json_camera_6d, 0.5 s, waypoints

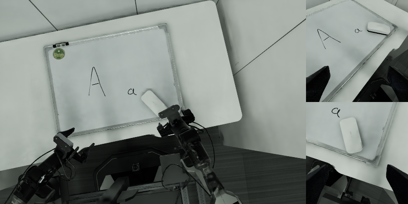R 76 69 1180, -19 -24 95, 87 -50 5, 97. L -280 144 1158, 51 -51 70, 81 56 -18, 96. Camera 1363, 0 -10 -99
{"right": {"position": [0.076, 0.069, 1.180], "rotation": [-0.461, -0.833, -0.307, 0.866, -0.498, 0.050], "gripper": 0.097}, "left": {"position": [-0.280, 0.144, 1.158], "rotation": [0.302, -0.653, -0.695, 0.806, 0.564, -0.181], "gripper": 0.096}}

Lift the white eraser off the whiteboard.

{"right": {"position": [0.007, 0.006, 1.278], "rotation": [-0.687, -0.723, -0.074, 0.720, -0.691, 0.067], "gripper": 0.092}, "left": {"position": [-0.115, 0.087, 1.229], "rotation": [0.366, -0.496, -0.788, 0.753, 0.655, -0.062], "gripper": 0.091}}
